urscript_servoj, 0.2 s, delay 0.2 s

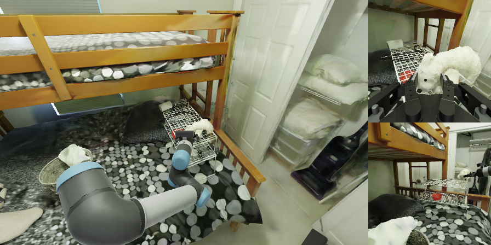R joints -197 -82 118 -196 -54 -19, 653 88 467, 90 33 -28, 38 -92 11, 44. Camera 29 -232 1075, 70 40 -60, 49 -87 0
servoj([-3.4468, -1.4363, 2.0678, -3.4220, -0.9412, -0.3290])
rq_move(123)

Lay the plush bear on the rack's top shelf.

servoj([-3.3591, -1.2811, 2.0211, -3.5352, -0.9763, -0.2879])
rq_move(238)
